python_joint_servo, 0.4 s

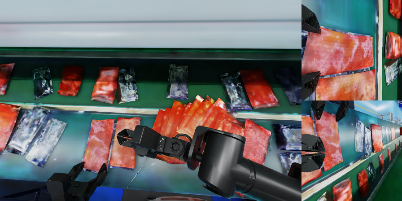R joints -14 -24 68 -121 -13 40 9, 221 205 120, 18 84 -51, 98 -21 0, 0. L joints 73 25 6 -122 26 2 9, 122 325 11, 68 -1 -74, -1 -100 0, 78. Camera 153 53 645, 38 8 -92, 6 -100 -6
right.servo_j([-0.236, -0.424, 1.181, -2.103, -0.233, 0.691, 0.150])
right.gripper.move(0.000)
left.servo_j([1.274, 0.438, 0.108, -2.138, 0.453, 0.031, 0.154])
left.gripper.move(0.078)

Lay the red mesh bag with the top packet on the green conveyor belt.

right.servo_j([-0.234, -0.424, 1.180, -2.106, -0.235, 0.688, 0.152])
left.servo_j([1.320, 0.434, 0.152, -2.230, 0.467, 0.086, 0.157])
left.gripper.move(0.038)
